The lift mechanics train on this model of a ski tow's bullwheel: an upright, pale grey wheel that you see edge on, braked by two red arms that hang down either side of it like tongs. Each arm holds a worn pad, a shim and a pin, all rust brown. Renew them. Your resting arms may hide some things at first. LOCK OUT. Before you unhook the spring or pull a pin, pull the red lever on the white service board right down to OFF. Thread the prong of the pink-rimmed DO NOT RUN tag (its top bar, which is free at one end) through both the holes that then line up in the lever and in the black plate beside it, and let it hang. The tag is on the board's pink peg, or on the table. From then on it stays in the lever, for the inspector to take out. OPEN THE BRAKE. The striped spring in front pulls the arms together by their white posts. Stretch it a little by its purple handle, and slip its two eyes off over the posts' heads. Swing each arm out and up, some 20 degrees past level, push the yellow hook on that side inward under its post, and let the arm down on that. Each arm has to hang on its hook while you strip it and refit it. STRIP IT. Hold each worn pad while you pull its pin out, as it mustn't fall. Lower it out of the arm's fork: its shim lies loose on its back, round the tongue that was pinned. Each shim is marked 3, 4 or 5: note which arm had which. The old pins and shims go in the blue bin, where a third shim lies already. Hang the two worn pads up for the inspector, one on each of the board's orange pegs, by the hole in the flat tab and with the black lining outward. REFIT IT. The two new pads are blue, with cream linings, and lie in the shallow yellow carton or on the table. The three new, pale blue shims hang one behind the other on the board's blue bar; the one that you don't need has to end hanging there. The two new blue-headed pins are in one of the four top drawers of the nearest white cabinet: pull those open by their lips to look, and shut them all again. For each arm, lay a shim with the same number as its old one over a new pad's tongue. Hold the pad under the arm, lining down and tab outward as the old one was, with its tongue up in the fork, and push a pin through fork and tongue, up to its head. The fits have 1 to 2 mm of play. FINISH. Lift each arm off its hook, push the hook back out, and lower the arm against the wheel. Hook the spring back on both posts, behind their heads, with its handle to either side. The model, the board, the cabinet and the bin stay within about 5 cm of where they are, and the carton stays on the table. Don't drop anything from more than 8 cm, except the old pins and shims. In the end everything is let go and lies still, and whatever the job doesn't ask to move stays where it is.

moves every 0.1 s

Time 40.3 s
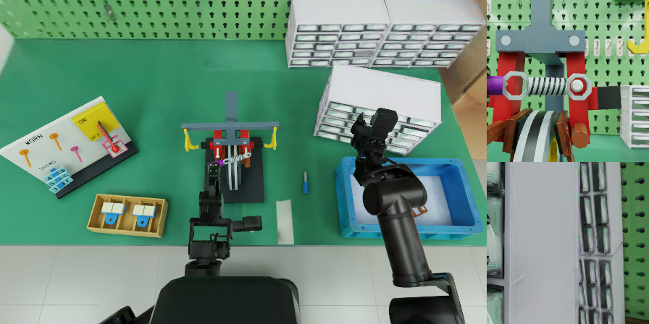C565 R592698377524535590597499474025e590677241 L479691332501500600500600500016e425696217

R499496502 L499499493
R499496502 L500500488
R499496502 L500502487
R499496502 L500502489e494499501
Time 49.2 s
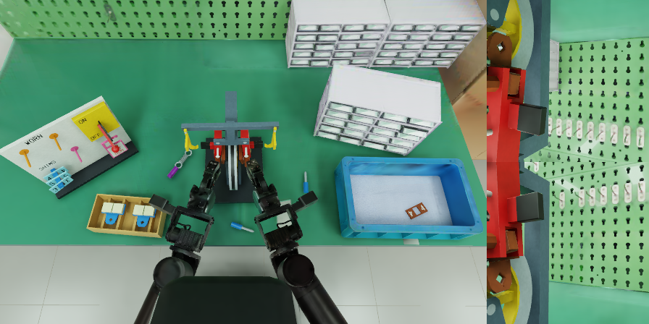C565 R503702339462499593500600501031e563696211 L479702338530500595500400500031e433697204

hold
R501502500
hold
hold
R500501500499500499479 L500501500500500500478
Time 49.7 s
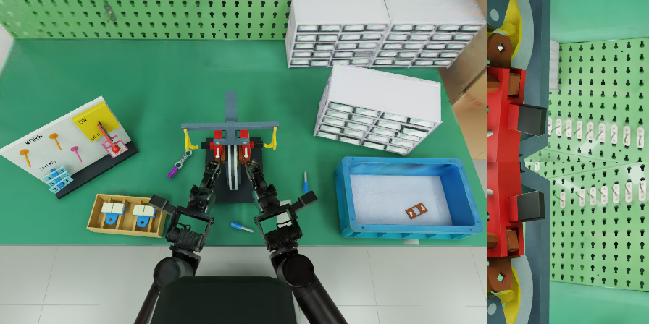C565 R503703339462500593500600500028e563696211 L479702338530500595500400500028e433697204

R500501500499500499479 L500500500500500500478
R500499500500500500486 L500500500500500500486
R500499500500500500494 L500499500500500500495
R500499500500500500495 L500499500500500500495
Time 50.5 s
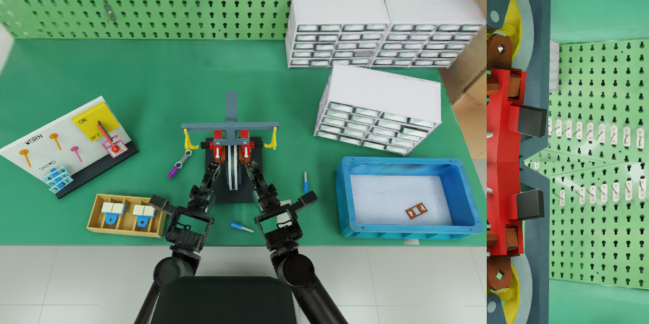C565 R504702339462500593500600500015e564695211 L478703338530500595500400500015e432697204

R516497500 L483496499
R524494501 L476492499e470497501
R528491501e527493500 L474489499e464495502
R528486501e527492500 L476485499
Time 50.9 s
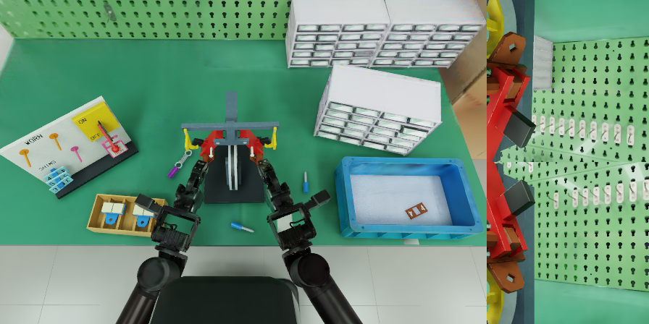C565 R513699339462500592500600499015e571694211 L469699337530500595500400501015e422696204

R525483501 L477482499
R522479501 L478478499
R521477501 L480476499e478494500
R517474501 L484474499e479494501
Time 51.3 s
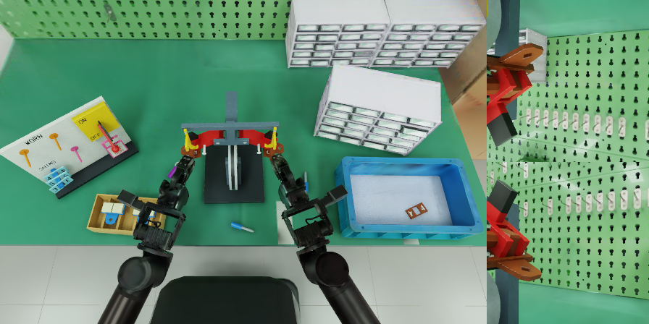C565 R521691339462501592500600499015e579691210 L461691337530501595500400501015e415694203

R514472501 L488472499
R510470501 L492469499
R506469501 L494468500
R502468501 L499469500
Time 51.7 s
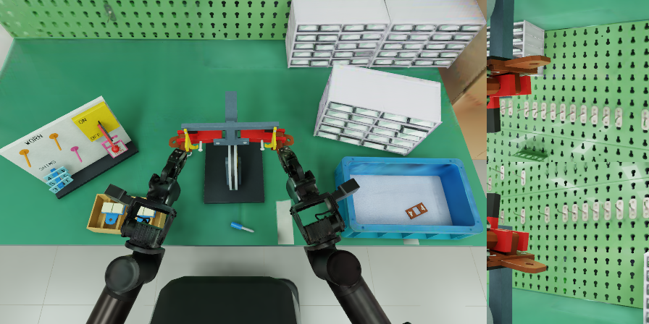C565 R524681340462501593501600499015e582690211 L458681337530501595500400501015e411692204

R499468501 L502468500
R497475500 L503475500
R497483500 L503482500
R499491500 L502491500
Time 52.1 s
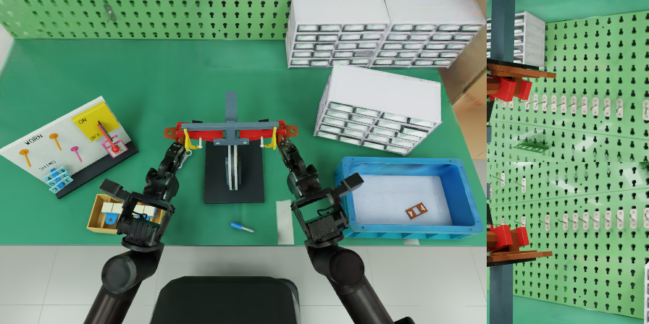C565 R523673340462501592500600499015e582690212 L458673337530501595500400501015e411693206

R500495500 L501495500
R500498501e495502499 L500497500
Re495502499 L500497500
L500497500
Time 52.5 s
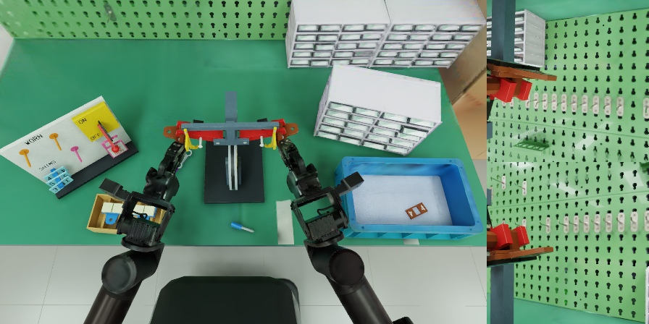C565 R523672340462500592500600500015e581690212 L459672337530500595500400500015e411693206

hold
hold
L503499501500500500514
L506499501
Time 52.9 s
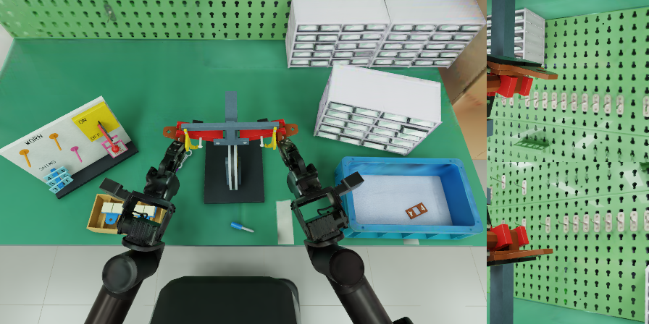C565 R523672340462500592500600500015e581690212 L459671337530500595500400500022e412693206

L508500500
L508501500500500500493
L507501500500501500491
L507501500499501500494
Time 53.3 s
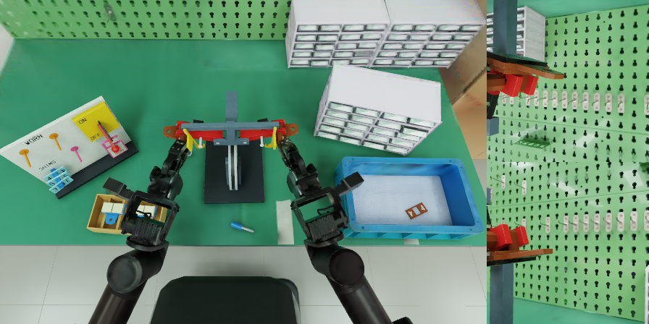C565 R523672340462500592500600500015e581690212 L461671337529500596500400500021e413694207

L509502500
L510501499
L509501498e496499504
L500500500500500500500
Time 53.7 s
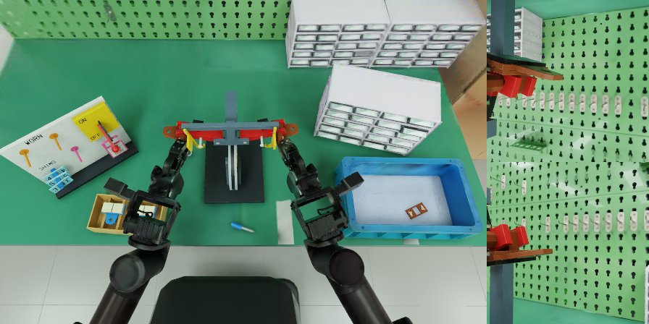C565 R523672340462500592500600500015e581690212 L461671338528500596501400500020e413694208

hold
hold
hold
R497500500500500500514
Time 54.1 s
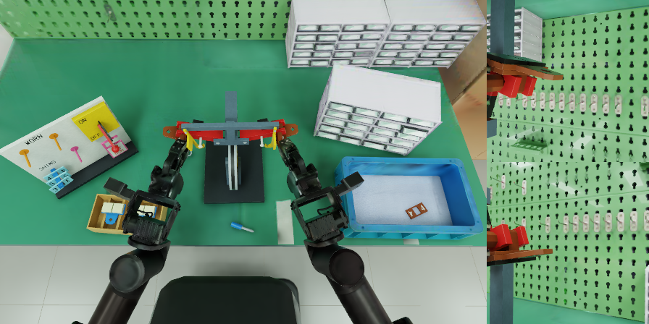C565 R523672340462500593500600500017e580690212 L461671338528500596501400500020e413693208

R494499500
R491499499
R489500498500499500493
R491500498500498500491
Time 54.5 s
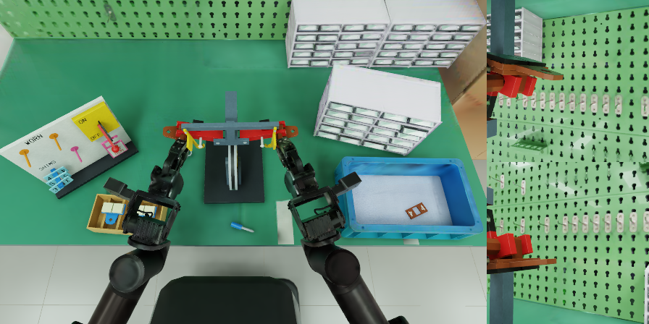C565 R522672340463500593501600500024e579691213 L461671338528500596501400500020e413693208

R491500498500498501493
R490499499
R490499499
R492500498
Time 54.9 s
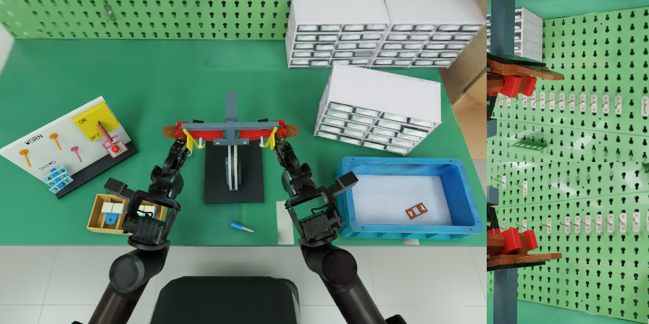C565 R520671340462500593500600500019e578691213 L461671338528500596501400500020e413693208

R494500498
R495500498
R495500498
R495500498
R495500498
R500500500500500500500
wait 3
R502504500 L499505500
R505508500 L497509499
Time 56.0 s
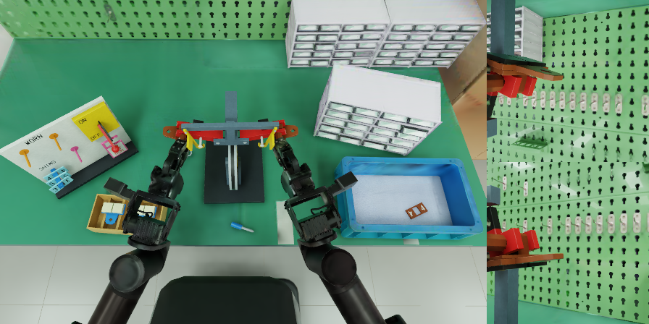C565 R520671340462500593500600500019e578691213 L461671338528500596500400500020e413693208

R508513500 L495514498
R510515500 L492518499499501500500
R511516500 L490519500
R512515501 L488519500
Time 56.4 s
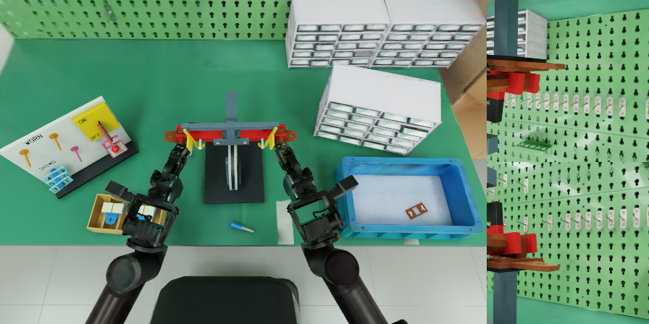C565 R522677339461499592500600501019e580691211 L460676337531499595499400499020e410692206

R511512501 L491515500
R509510501 L492513500
R505506501 L493508501
R504504501 L494506501
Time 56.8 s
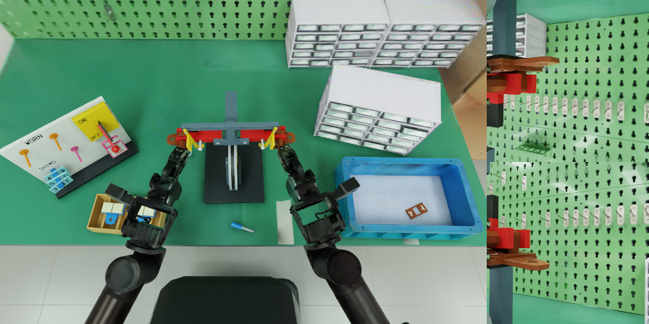C565 R524680340462499592500600500019e581690210 L459679336531499595499400499020e410692205

R503502500 L495504501
R503502500 L495504501
R503502501 L495504501
R503501501 L495504501
R503501501 L496504501
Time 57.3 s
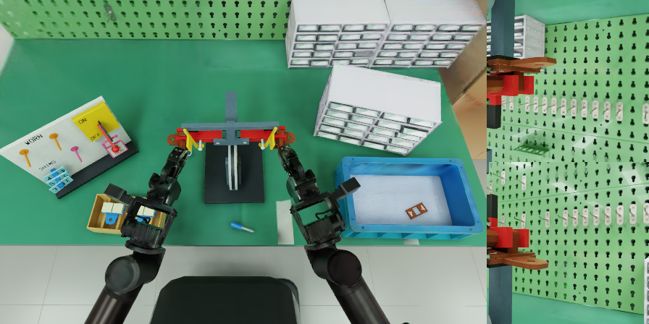C565 R524680340462500592500600500019e581690210 L458680337530499595500400499020e410692205

R502501500 L497503501
L499501500
hold
hold
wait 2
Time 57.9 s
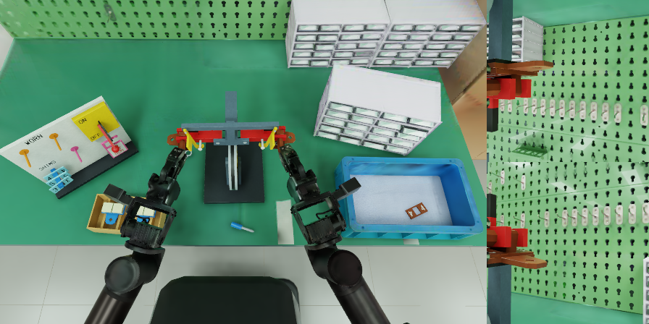C565 R524680340462500593500600500019e581690209 L458680337530500596500400500020e409692204

R504500489500499500507 L497500491500501500510
R508500479500499500507 L494500483500501499510
R500501475500500500505 L487503479498501499507
R491501475499500501500 L482505478496501498500
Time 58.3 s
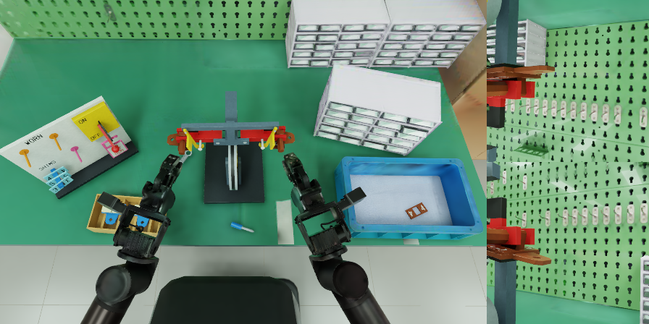C565 R526681332462500593500600500025e582689204 L454681330531501595498400502029e405689199

R466502477499499503500 L469509488492503496500
R447503480499499504500 L460513497488505495500
R432502482498498506500 L458512512493512495500
R430501485499497505500 L465513521499520493500
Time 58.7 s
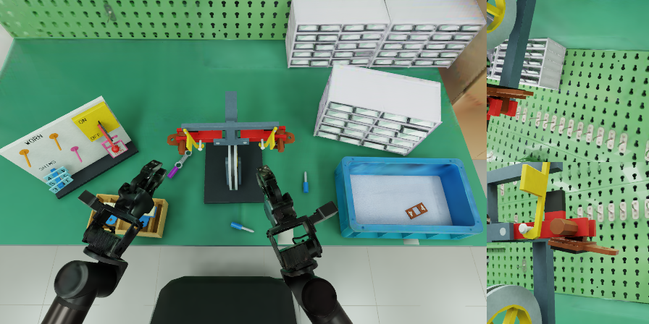C565 R506682325462500592496600498025e571693201 L442686330547508588489402515029e392681199

R427499492500495503500 L479507527506520495500
R428497497500494501500 L496501527512519496500
R431493503501492500500e473506534 L509500521511517496500
R435492507502491499500e481503542 L508499519509513498500
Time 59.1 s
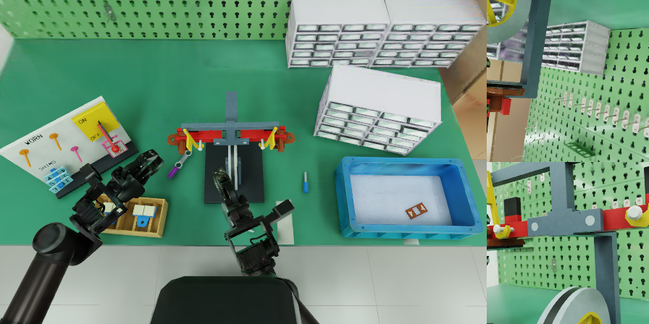C565 R482683323455501589495600497025e557696206 L441687337567494574486401506029e385677217

R447491510503492497500 L506497513507508498500
R456490509502493497500 L503497510505504498500
R471492507502495498500 L502499505502502499500
R481493505502497499500e504496527 L501499503
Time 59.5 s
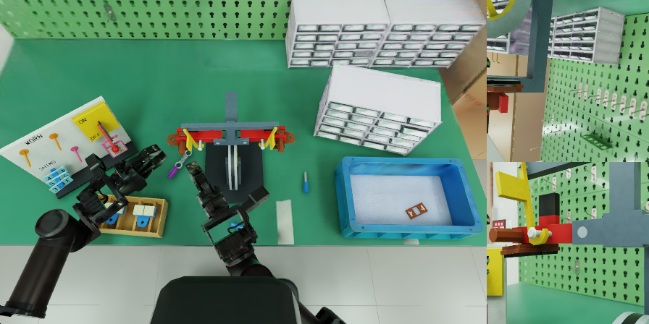C565 R465681327447501585499600499025e551696218 L443687341573488567484401500029e387676226

R490496502e508497521
R494495500502498499500
R497498499
R498498499
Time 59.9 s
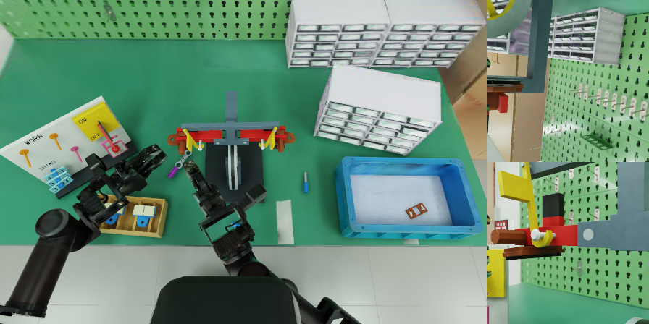C565 R463680328446500584500600499025e553695223 L443687341573488567484401500029e387676226

R498498499
R498498499
R498498500
R499499500
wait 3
R497499507 L505498507500502502500
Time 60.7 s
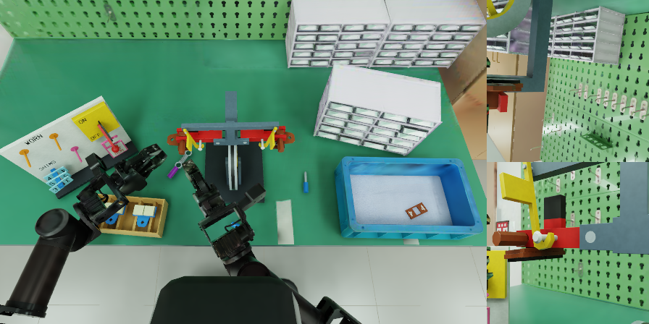C565 R462680328446500584500600500025e553695224 L443687341573489567485401500029e387676227

R495499515500501500500 L510497514499504504500
R493497522 L515494519500503504500
R491498524e495492531 L518494520500502503500
R493497518e501491530 L515496514
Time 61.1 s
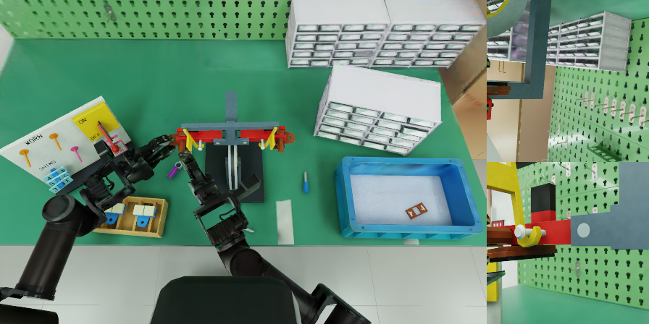C565 R460680335447501585499600498025e550694230 L449686347576493564489401502029e390676234

R494496511 L509497509
R497499505 L503500504
hold
hold
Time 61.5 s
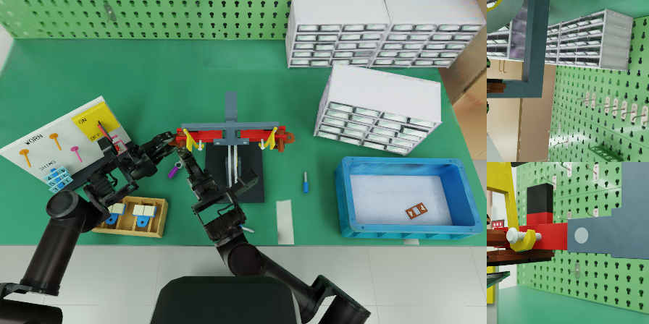C565 R458680337447500585500600500025e550692235 L451685349577493564489401502029e391676236

hold
R500499500500501500474 L500501501500499500471
R500499500500501500474 L500501501500499500471
R500500500499500500485 L501500499500500500482
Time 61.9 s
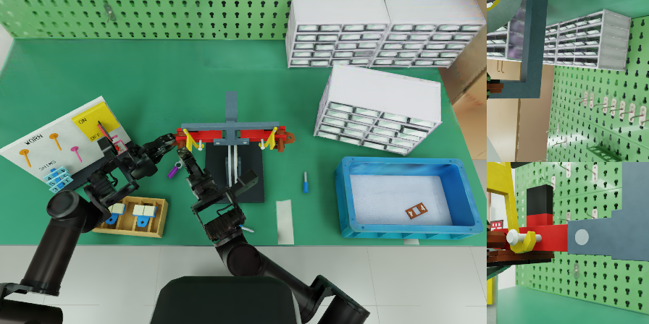C565 R458680337447500585500600500015e550692235 L451685350576493564489401502005e391676236

R500500500500500500486
R500500500500500500486
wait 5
R500500494
R500500488
R500500482
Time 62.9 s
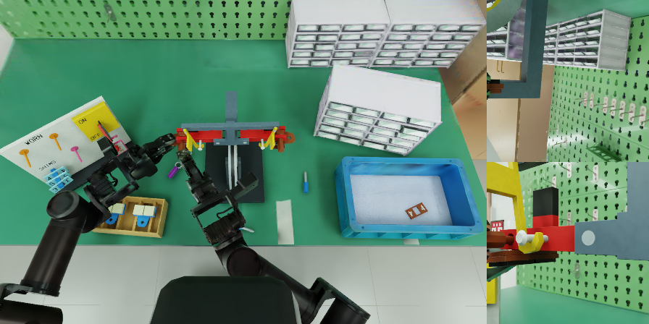C565 R458679335447500585500600500015e550693233 L451685349576493564489401502005e391676236

R500500480e512500499
R501501479e514499501
R500500480
R500500485
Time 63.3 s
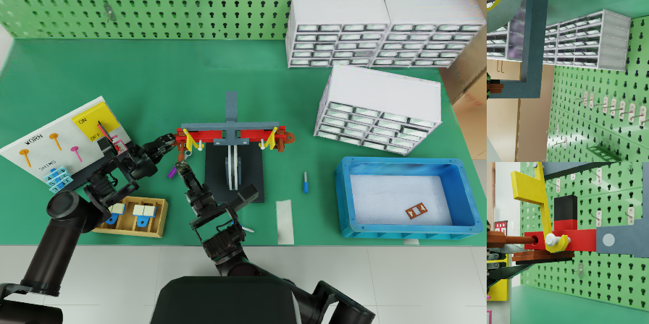C565 R458679327447500585500600500015e554693232 L451685349576493564489401502005e391676236

R501501489
R502501495e505499503
R501501498e504498506
hold
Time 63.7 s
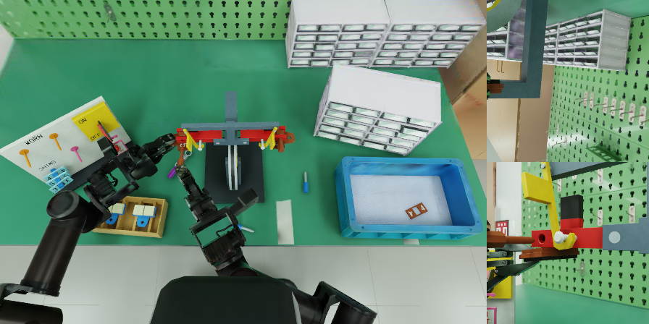C565 R458680325447500585500600499015e555693232 L451685349576493564489401502005e391676236

hold
hold
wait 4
R506500492502500499490 L500509500
R513501483504500499490 L500517500
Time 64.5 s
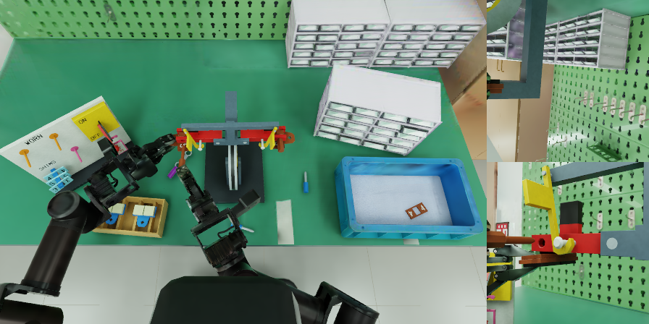C565 R459679324447499585500600501015e556693232 L451686349576492564489401501005e391677236

R526508472516500494490 L500525500
R536513465527499489490 L500527501
R540523464530499486490 L499525499499499501495
R539522466531500486490 L498520496498499501495
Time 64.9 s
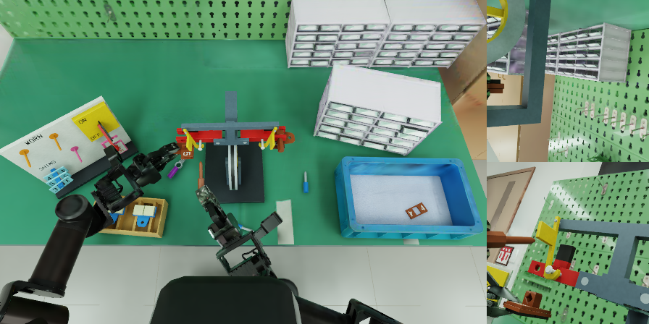C565 R474681310445471578513590543015e573692223 L451697348577494564490401502005e392678235

R542524468531501487490 L495516479492497504495
R546524469531502488490 L492514464487496508495
R553525478522506493490 L492510447485496511495
R559523488513510500490 L493510440482496513495
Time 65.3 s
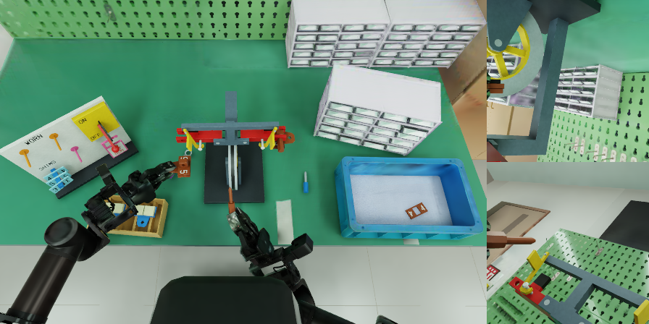C565 R491687299443449565523566572015e582690217 L449702336573513567500402518005e386677221

R562521496506512507490 L517509444487500512495
R562520501501513511490 L539507454493504512495e503503469
R561517506496514514490e495502472 L555502470499507509495e516516489
R561515509492514517490e495501471 L560496486504508505495
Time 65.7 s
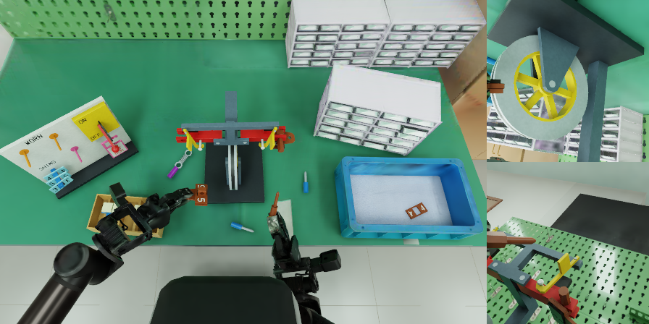C565 R520695300468440573525569568015e581690207 L465706316572534561520407529005e386677209

R563514511489515520490 L563495495506509504495
R562513513487515522490 L564494500508509503495
R561511516486515524490 L559493504508509502496
R561510517485515525490 L553495505507508502496
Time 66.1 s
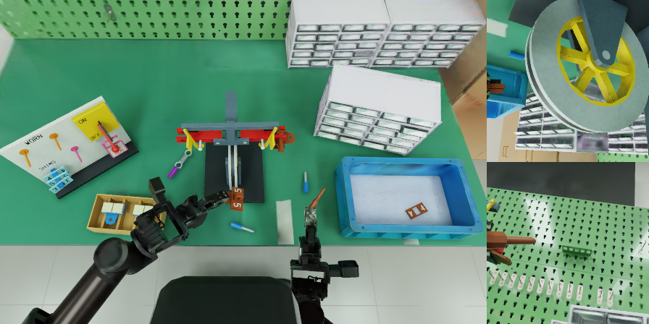C565 R546701307504453588511588547015e582689199 L489705315578533554528406516005e396685217

R560509519484515526490 L543495507507506502495
R560509519483514526490e498498483 L538496506506506501495
R560508520483514527490e496499486 L525497505504504501495
R561509518482515527490 L515497504
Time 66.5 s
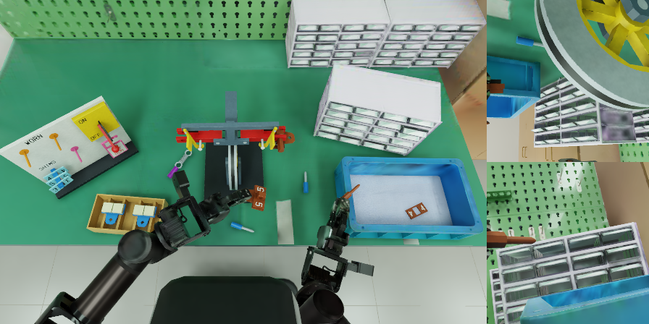C565 R571707315535487593481596521015e582688195 L503704316581531550531405508005e403688223

R555505518484514524490 L505498504
R550503518486513522490 L501499504
R539500516490510518490 L499499504
R532497513493508514490e495505514 L499499504
